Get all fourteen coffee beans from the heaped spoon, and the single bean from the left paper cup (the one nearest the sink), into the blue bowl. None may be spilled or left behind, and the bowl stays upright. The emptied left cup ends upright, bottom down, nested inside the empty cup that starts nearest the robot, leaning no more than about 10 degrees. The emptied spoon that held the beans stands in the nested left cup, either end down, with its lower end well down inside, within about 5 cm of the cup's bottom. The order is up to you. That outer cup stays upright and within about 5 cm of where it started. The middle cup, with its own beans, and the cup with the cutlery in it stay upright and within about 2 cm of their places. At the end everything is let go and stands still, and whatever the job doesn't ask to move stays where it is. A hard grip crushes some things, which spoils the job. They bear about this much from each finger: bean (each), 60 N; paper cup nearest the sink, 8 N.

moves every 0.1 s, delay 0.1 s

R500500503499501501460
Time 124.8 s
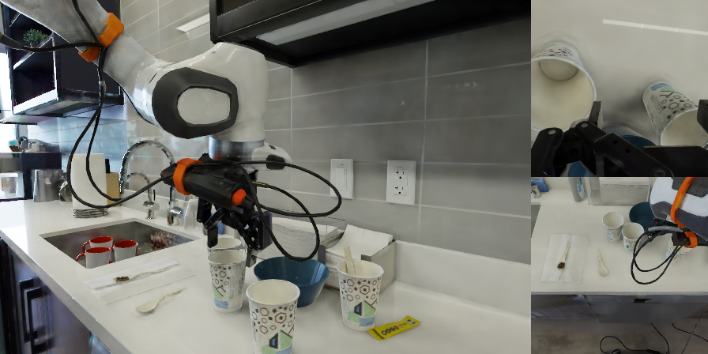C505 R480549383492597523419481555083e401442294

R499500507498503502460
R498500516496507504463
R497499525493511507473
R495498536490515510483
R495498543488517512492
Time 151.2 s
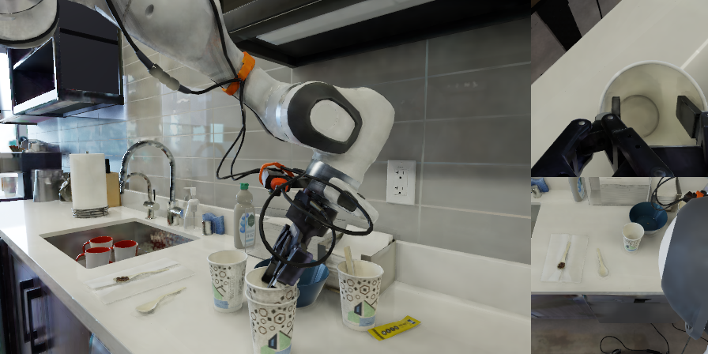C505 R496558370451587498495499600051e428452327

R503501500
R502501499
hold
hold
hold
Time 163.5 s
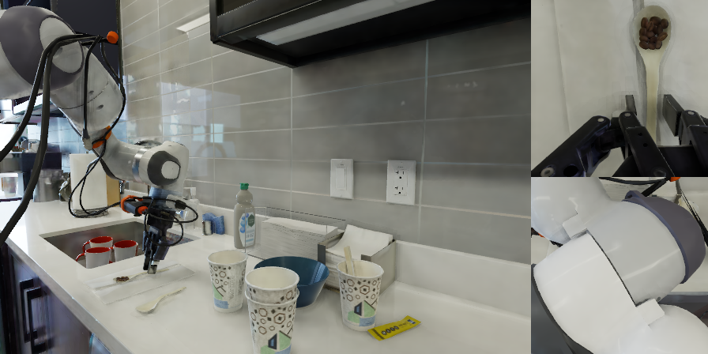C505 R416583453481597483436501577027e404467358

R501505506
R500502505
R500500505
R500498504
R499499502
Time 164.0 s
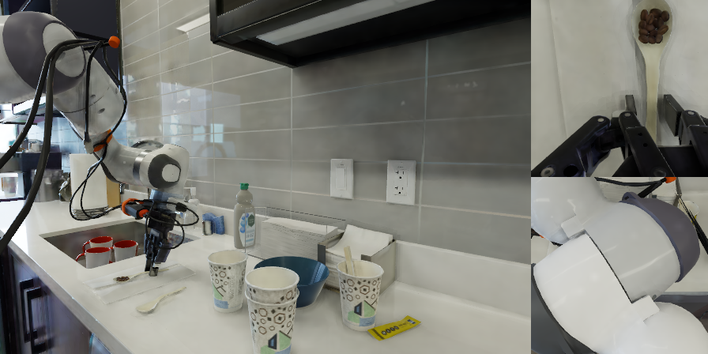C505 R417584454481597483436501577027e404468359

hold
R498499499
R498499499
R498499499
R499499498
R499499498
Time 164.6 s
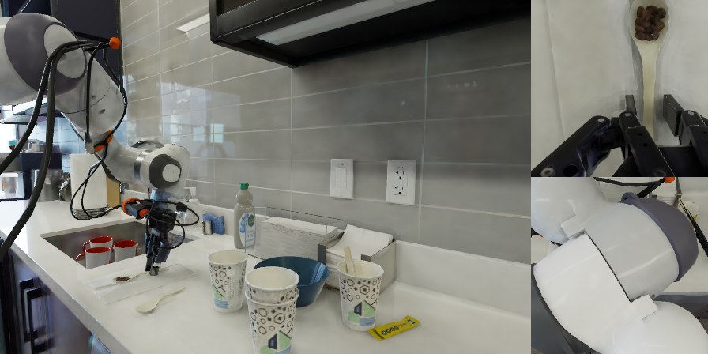C505 R416584455481597484436500577027e404469359

R499499498
R500499498
R500499498
hold
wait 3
R500499500500500500472
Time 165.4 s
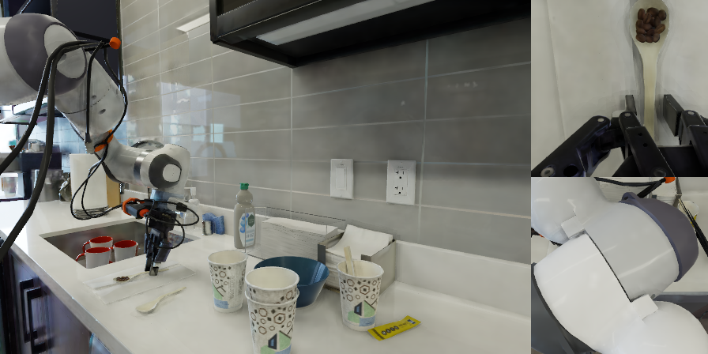C505 R416584454481597483436501577028e404469359

R500499500500500500472
R500500500500500500475
R500500500500500500485
R500500500500500500491
R500500500500500500491
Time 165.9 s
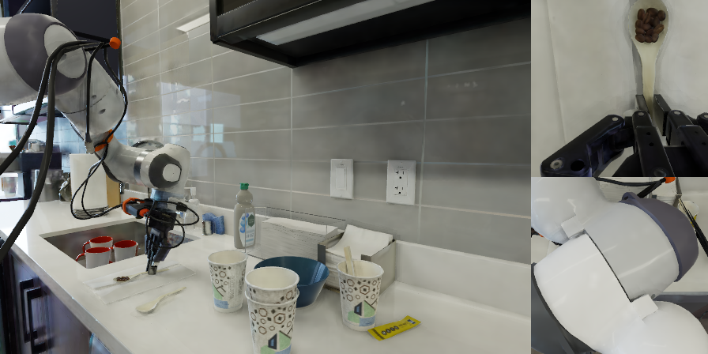C505 R416584454480597483436501577009e404469359

R500500500500500500491
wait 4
R500495500
R500491500
R500480500
R500471499
R501469498
R501471497
R502480496
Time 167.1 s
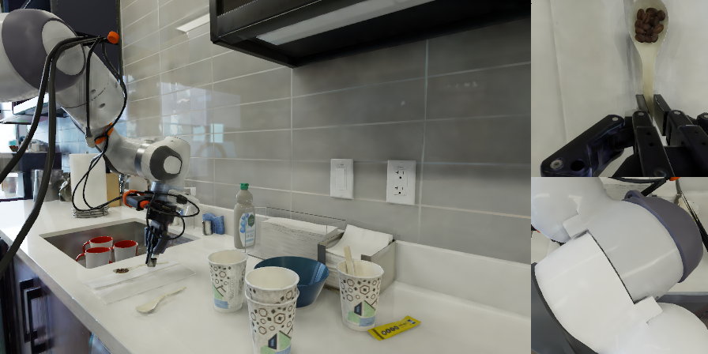C505 R416577455479596483435499576009e404467358

R502489495
R503496495
R503499495
R503499496
R503499496
R503499496
R503499496
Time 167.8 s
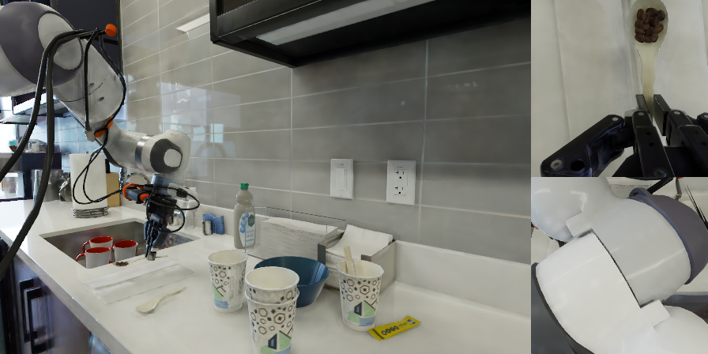C505 R416574455479596483435499576009e404466357

R501499496
R500499497
R499499497
R498499498
R498499498
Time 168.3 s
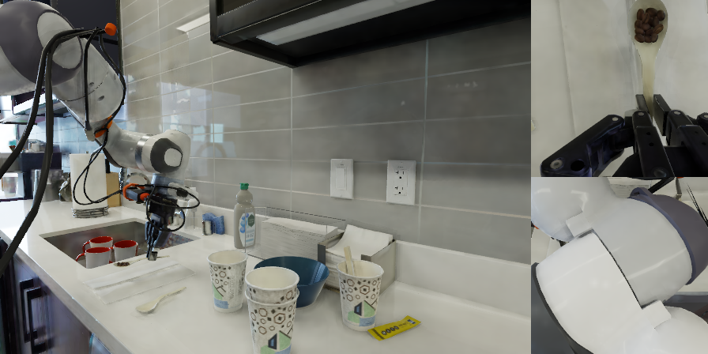C505 R417574454480597483436501577009e404466356

hold
hold
hold
R501501502
R501501502
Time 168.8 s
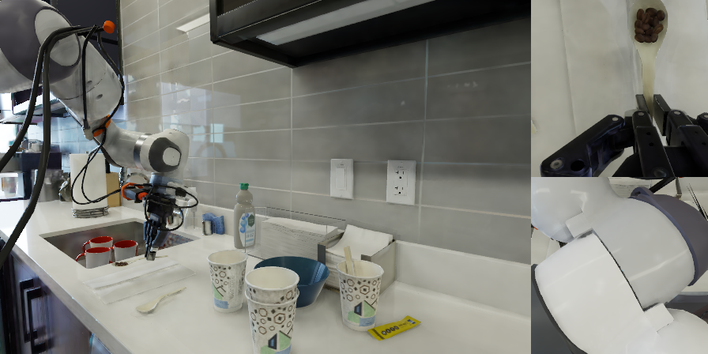C505 R416574454481597483436501577009e404465356

R501501502
R501501502
R500501502
R500501502
R500501502
R500501502
R501501502
R505500501501501500491
R509499501501502500491
R521497498500505500491
R532494496500508501491
R541491495500511501491
R545489494500512502491
R542488494501512503491
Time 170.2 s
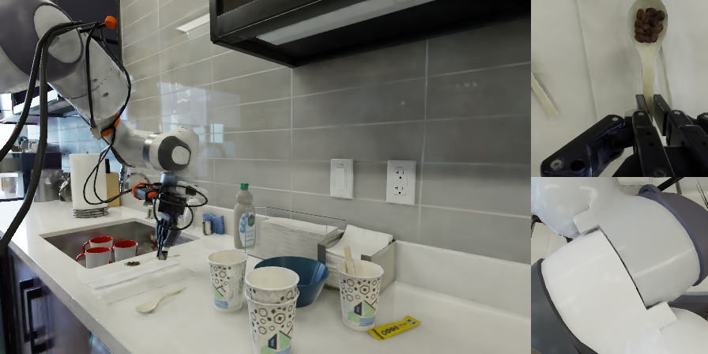C505 R428573453482597485443502582009e407465355

R540486495501512503491
R538486495500512504491
R538486495500512504491
R539485495500512504491
R540485495500512504491
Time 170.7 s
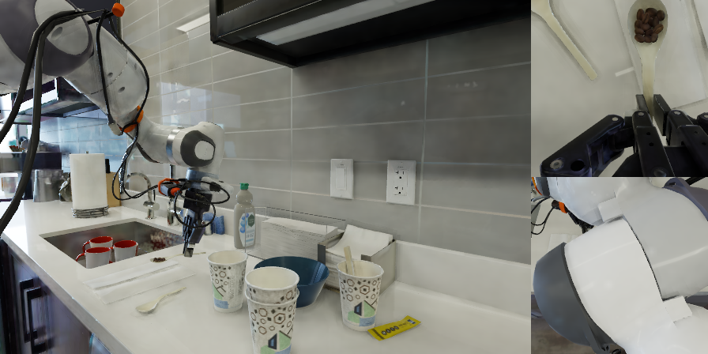C505 R446569450481597489455501589009e412464354

R539486496500512505491
R539486496499513505491
R540488496499513505491
R542490497499513504491
R529494500499509504491
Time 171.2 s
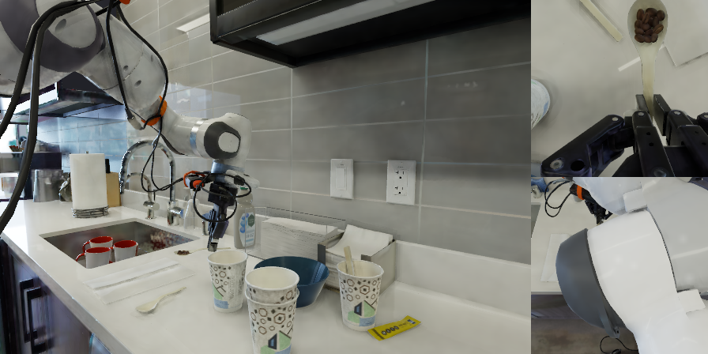C505 R463564446479597492469501595009e417465352

R530497499499509504491
R531499497499509504491
R535499495500510504491
R540499491500511504491
R542499488500512504491
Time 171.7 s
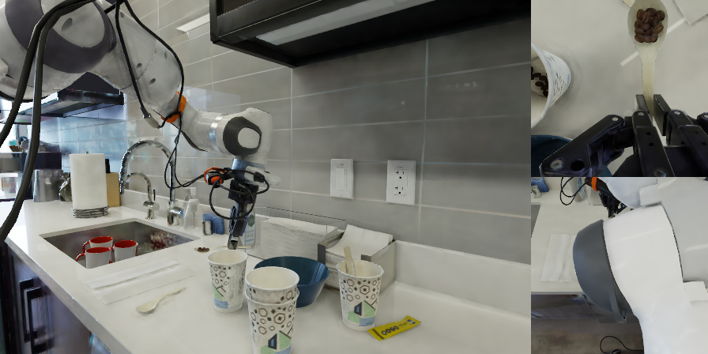C505 R477563442478597495481501598009e422466352

R540499487500512504491
R540500486500512504491
R539501486500512504491
R538501486500512504491
R539501485500512504491
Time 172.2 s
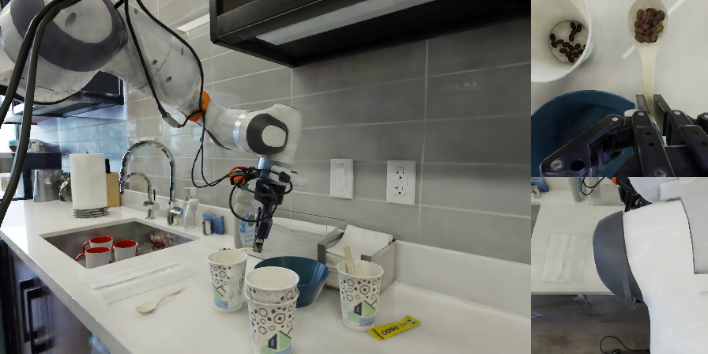C505 R493562434478597499496500600009e427467350

R540501485500512504491
R541502485500512505491
R529502492500508505491
R529502492500508504491
R531502492500509503491
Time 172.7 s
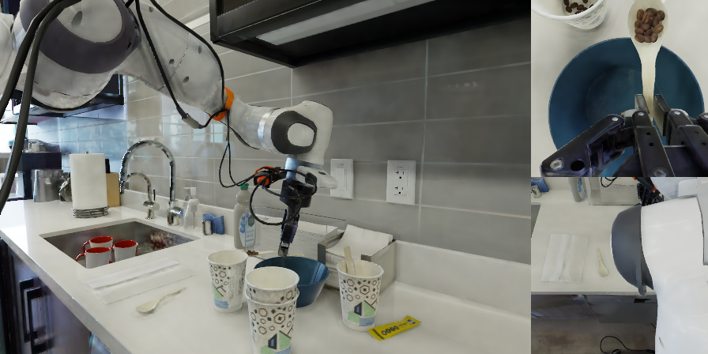C505 R507562426477597502509500600009e433469349

R533502491500509502491
R535502489500510500491
R533501489500509498491
R525502494500507498491
R520501499499505492491
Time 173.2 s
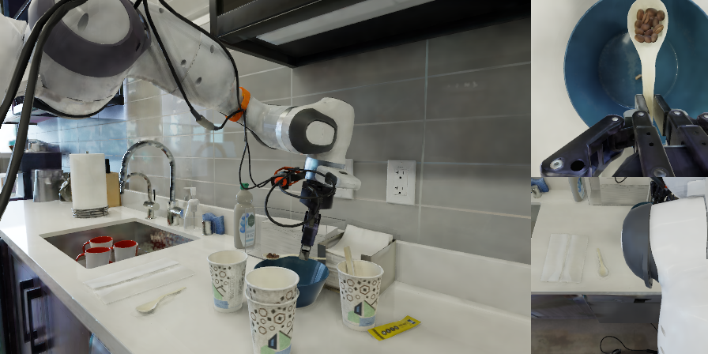C505 R519561419481598503520501598009e436470349

R517501502498504487491
R511502502496503481491
R502501501494502478491
R495499500494501477491
R491496498494500476491
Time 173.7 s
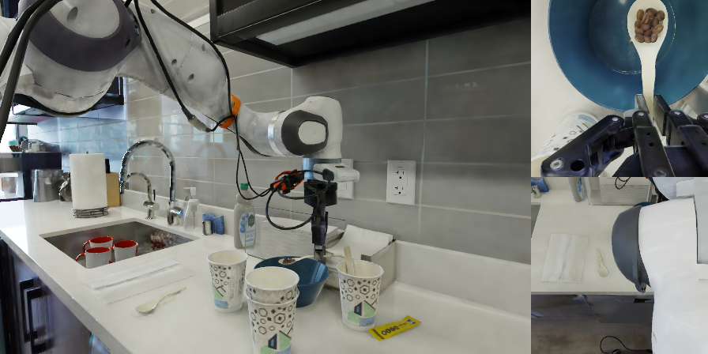C505 R526561421505600498524501597009e430468350

R490495495495500477491
R491495493495500477491
R491496493495499477491
R491496494495499476491
R490496495495499476491
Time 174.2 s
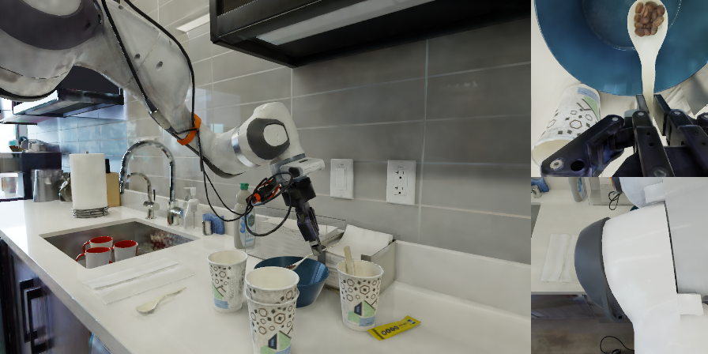C505 R526558421538592490524501597009e417463350

R490496496495500476491
R490495497495500477491
R493494498495499477491
R496495499494499476491
R499495500494499475491
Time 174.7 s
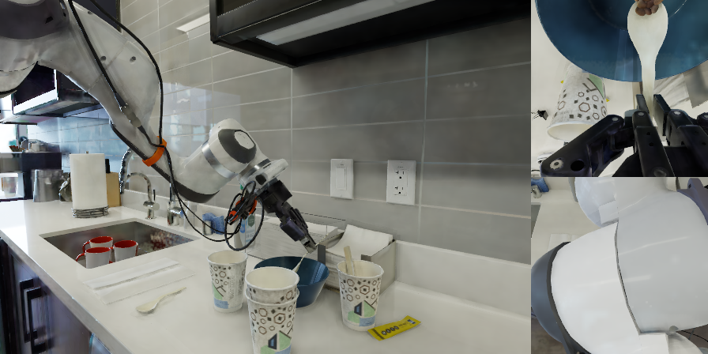C505 R523556420564575484524500597009e404462352

R501496501494500477491
R502496503494500479491
R504497503495500484491
R505497504496499487491
R506497503497499492491
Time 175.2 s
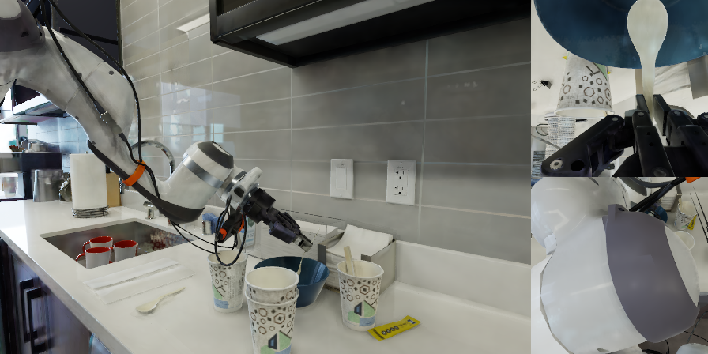C505 R521555419579558480525500597009e394467357

R506497503498499495491
R505498503499499497491
R504498503
R503498503
R502499503
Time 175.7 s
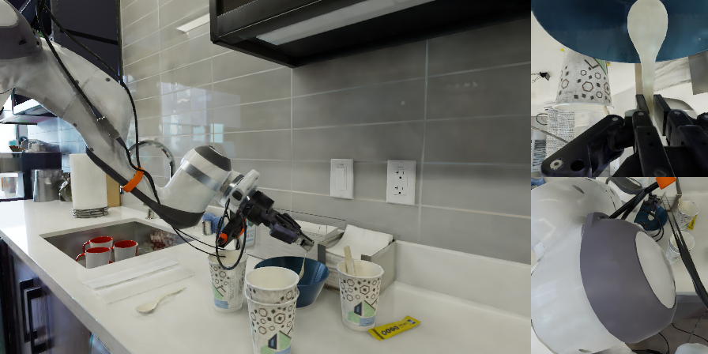C505 R522554419581555480524500597009e392469359

R502499503
R501499503
R501499503
R501499502
R501499502
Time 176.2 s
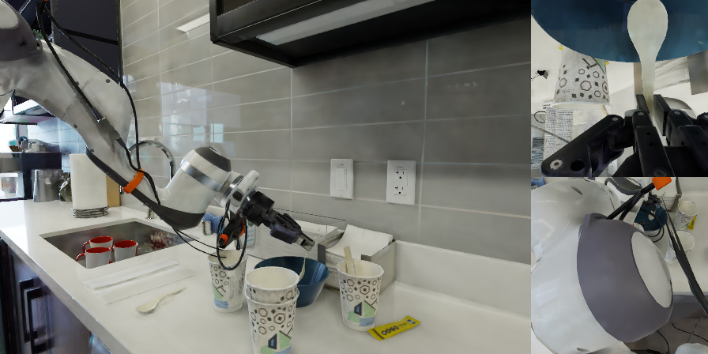C505 R522554420581555480524500597009e391469359

hold
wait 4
R500496495
R498493491
R495482480500503501491
R490474470500504501491
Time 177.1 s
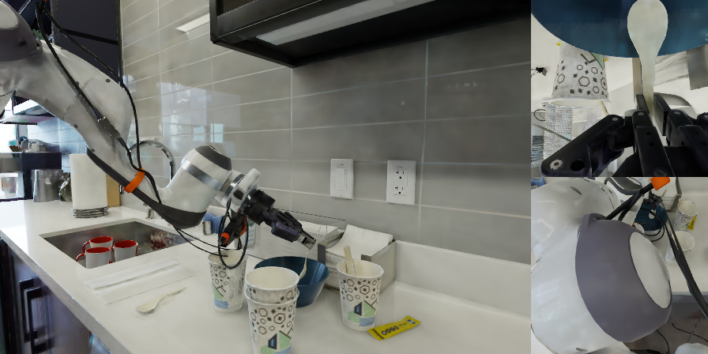C505 R524552419582553480524499597009e390468358

R482463455500505503491
R475457443501506505491
R470456436501507507491
R467461434502507509491
R467470434502507511491
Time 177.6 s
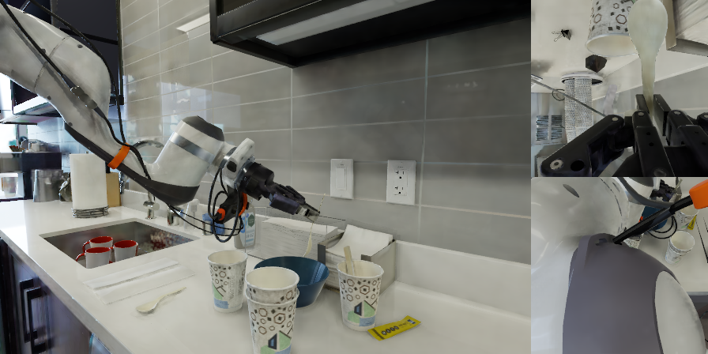C505 R522529403584548473532498595009e383460346

R468478435502506512491
R470493440500505512491
R473503446500504510491
R476510453499504509491
R480511465499503507491
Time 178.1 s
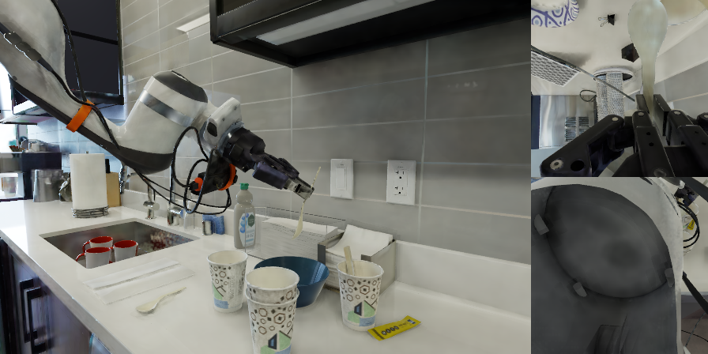C505 R514520381578554468539497592009e377451329

R483509470499503505491
R485508474499503504491
R486508476499502504491
R487508479499502504491
R488508482500501503491
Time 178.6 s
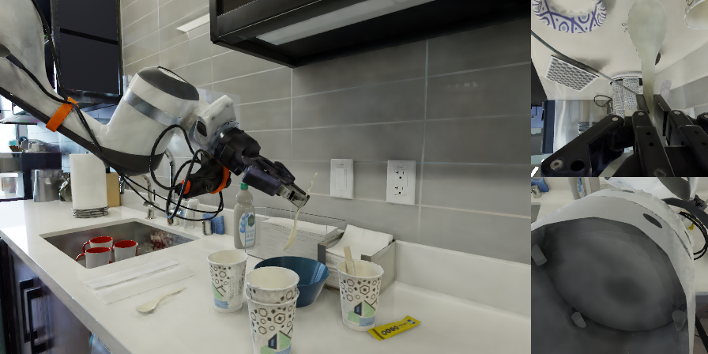C505 R511521372575555464543499590009e371452325

R489508486500501503491
R490508488500500503491
R491508490500500504491
R492508490500500504491
R493509491501499504491
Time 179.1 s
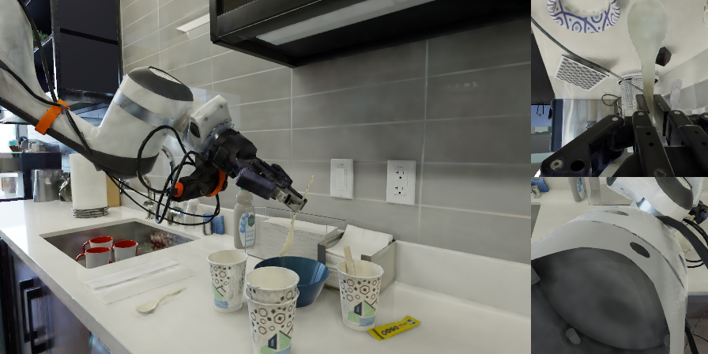C505 R510521367575555462546499589009e368453324

R493508494501499504491
R494508497501499504491
R494507499501498503491
R495507500501498503491
R495507501501498503491
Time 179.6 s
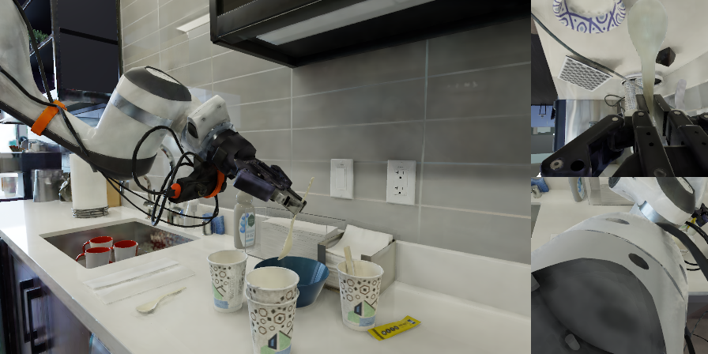C505 R509522365574555462546499589009e367453324

R495507501501498504491
R496505501500499503491
R498504500
R499502500
hold
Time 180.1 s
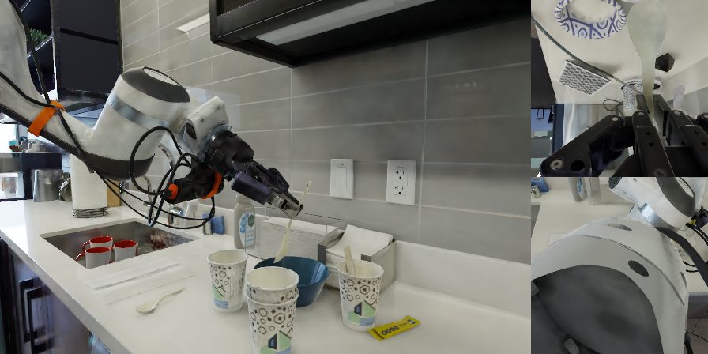C505 R508523366573557463545500589009e367453323

hold
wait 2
R499507501
R499513502
R497526502
R496537503
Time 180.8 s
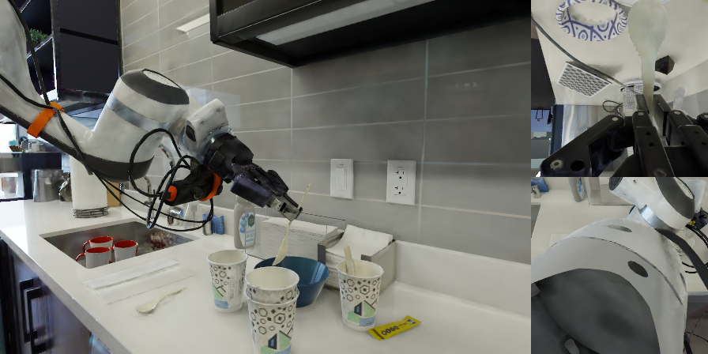C505 R507526366573558463544501590009e367454324

R497545503
R499545502
R502535501
R503529500
R504524501
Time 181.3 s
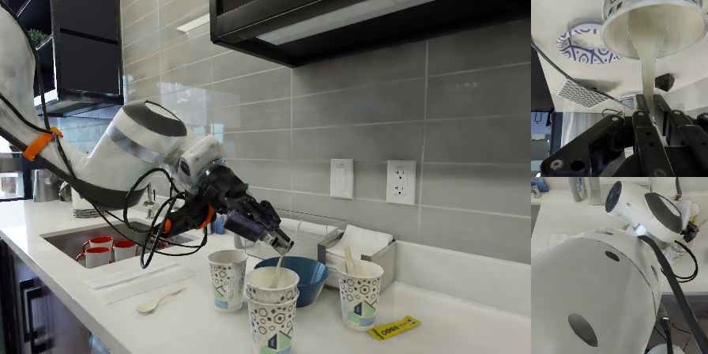C505 R504540367573558463544501590009e367455329

R504522501
R504520501
R504516500
R504514500
R504513500
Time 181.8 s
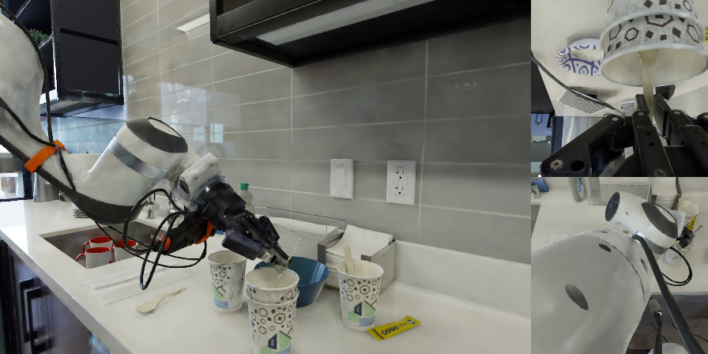C505 R504546367572558463545501589009e368456332

R504512500
R504512499
R505511499
R505508499
R505506499
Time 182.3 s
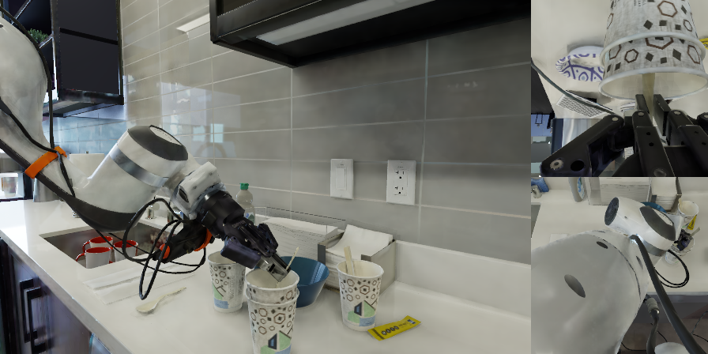C505 R503550368572558463545501589009e369457334

R505504499
R505503499
R506502498
R506502498
R505502499
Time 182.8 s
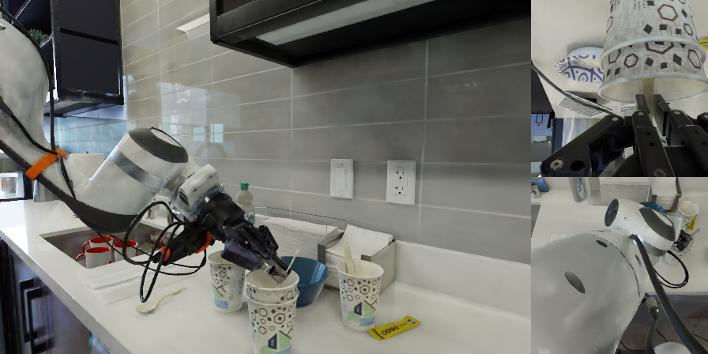C505 R504550367573558463545501589009e369457334

R503502500
hold
R500499502
R500499502
R500499502
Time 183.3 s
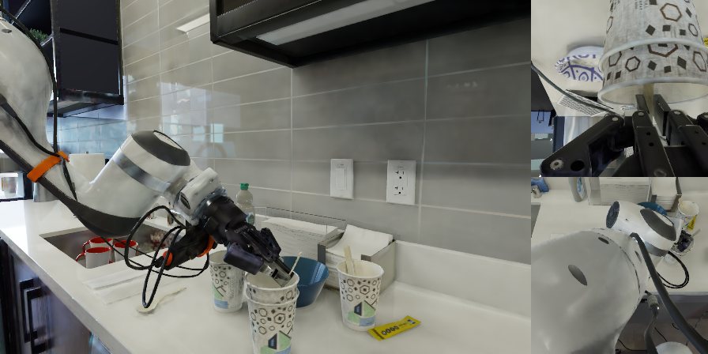C505 R505551367573557463545500589009e370457335

hold
hold
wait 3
R500500500500500501514
R500500500500500501509
R500500500500500501509
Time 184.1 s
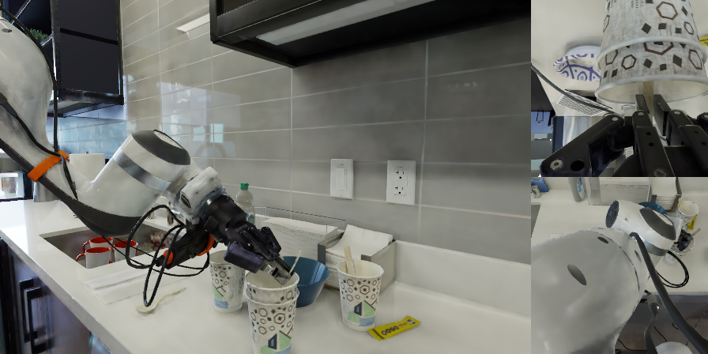C505 R505550367573557463545500589017e370457335

hold
hold
hold
hold
hold
hold
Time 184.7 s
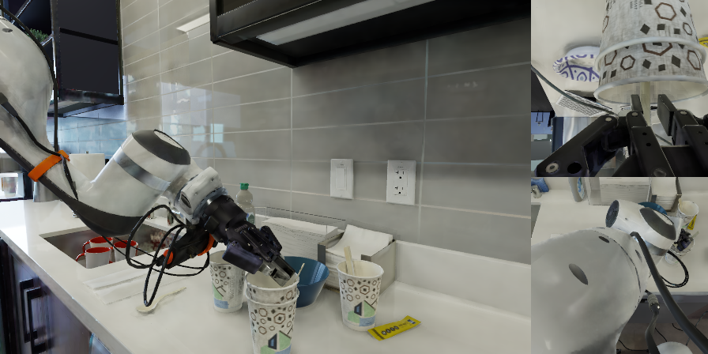C505 R505551368573557463545500589017e370457335

hold
R497495500
R494491502
R487481505
R480472509
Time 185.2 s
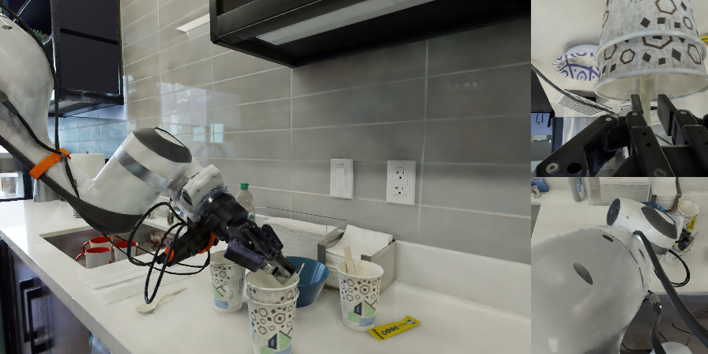C505 R505549368573557463545500589017e370456333

R473465512501500500540
R469462514501500500540
R473466511501500499540
R478471508500500498540
R485480504500501498540
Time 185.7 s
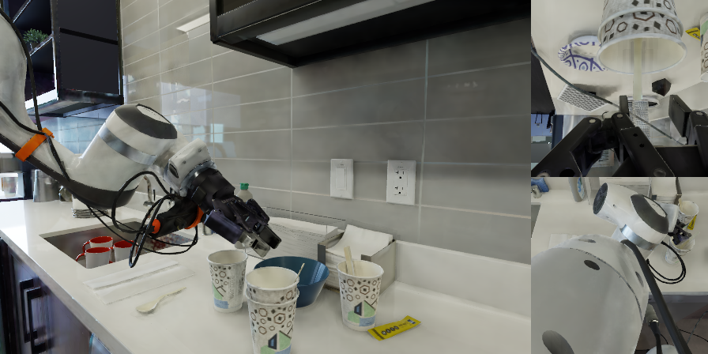C505 R497538372572559464544501590047e365455326

R490486501500501498536
R493490500501501498527
R494492500501501498518
R494492500501501498508
R494493501
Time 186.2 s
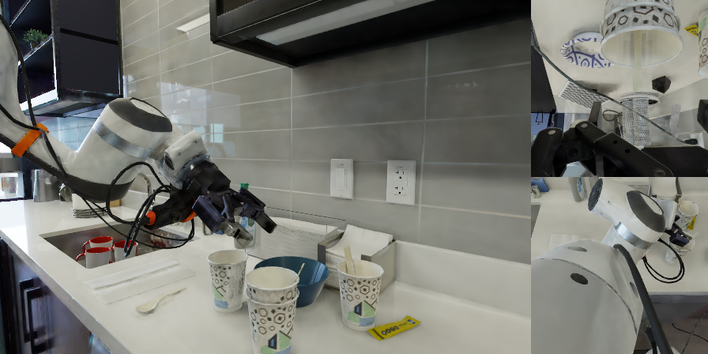C505 R496536372572559463545501589084e363455324

R494493501
R496494500
R498496499
R499499498
R500502497
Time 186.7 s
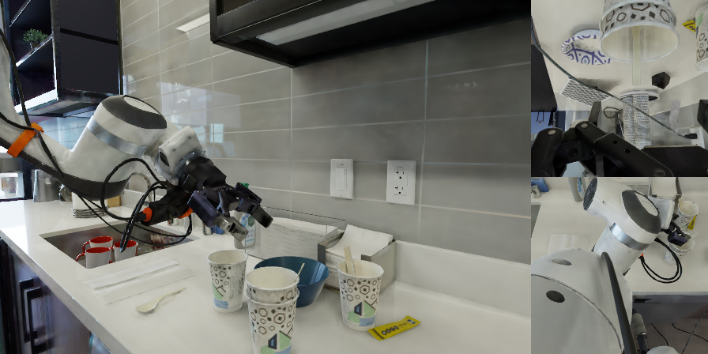C505 R495534373573557463545500589084e361457324

R500504498
R500504498
R501503500
R501502501
R501501502
